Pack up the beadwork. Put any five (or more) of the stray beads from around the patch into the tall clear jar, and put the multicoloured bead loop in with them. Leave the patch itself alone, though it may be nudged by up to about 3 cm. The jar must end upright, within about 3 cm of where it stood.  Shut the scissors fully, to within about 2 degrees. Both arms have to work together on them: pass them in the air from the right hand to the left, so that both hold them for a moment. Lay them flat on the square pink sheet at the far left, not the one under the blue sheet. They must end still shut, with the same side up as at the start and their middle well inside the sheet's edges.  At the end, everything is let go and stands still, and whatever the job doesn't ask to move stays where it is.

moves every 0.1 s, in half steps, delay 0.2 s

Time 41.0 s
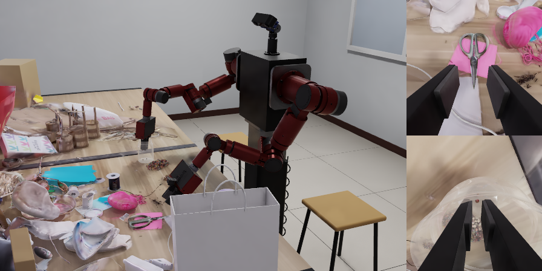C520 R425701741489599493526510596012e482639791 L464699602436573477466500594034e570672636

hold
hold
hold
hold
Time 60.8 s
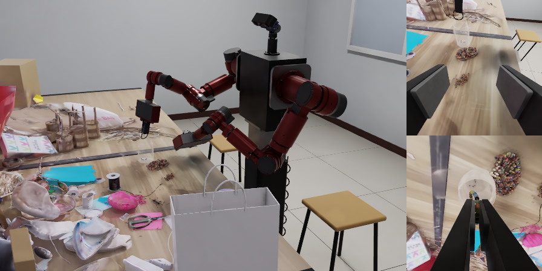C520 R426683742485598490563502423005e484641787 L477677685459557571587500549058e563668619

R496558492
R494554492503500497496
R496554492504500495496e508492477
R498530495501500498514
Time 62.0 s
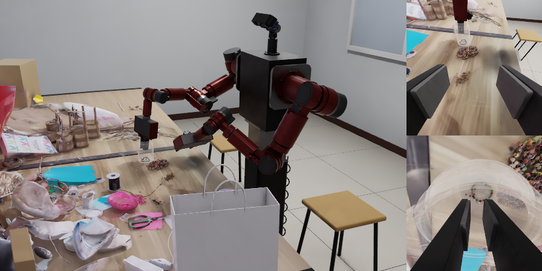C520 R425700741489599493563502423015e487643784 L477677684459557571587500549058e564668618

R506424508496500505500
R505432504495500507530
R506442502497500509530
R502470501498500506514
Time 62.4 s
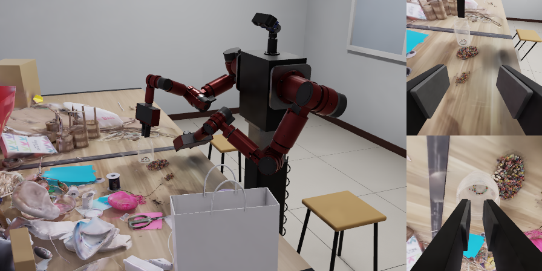C520 R427683743486599491564502423023e485642786 L477677684459557571587500549058e564668618

R498494499
hold
hold
hold
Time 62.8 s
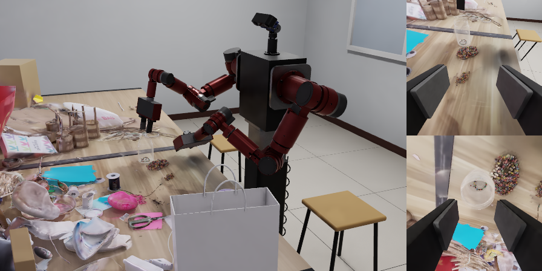C520 R427678743483598490564503423045e485642787 L477677684459557571587500549058e564668618

hold
hold
hold
hold
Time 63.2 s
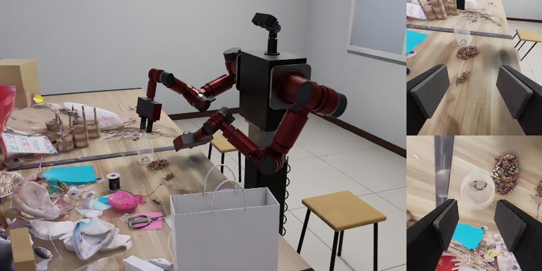C520 R427678743483598490564503423045e485642787 L477677684459557571587500549058e564668618

hold
hold
hold
hold
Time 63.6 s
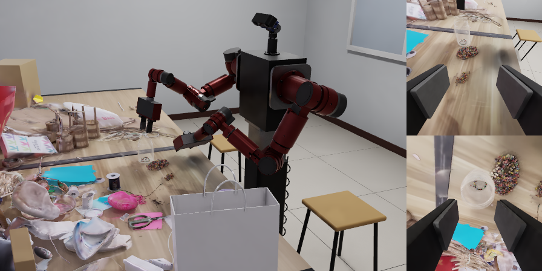C520 R427678743483598490564503423045e485642787 L477677684459557571587500549058e564668618

hold
hold
hold
hold
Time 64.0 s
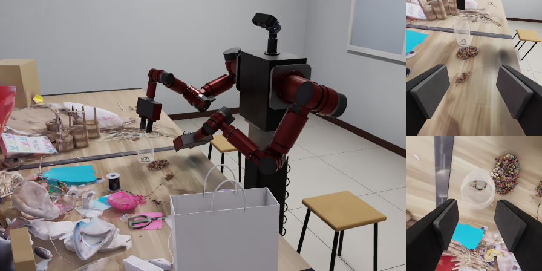C520 R427678743483598490564503423045e485642787 L477677684459557571587500549058e564668618

done
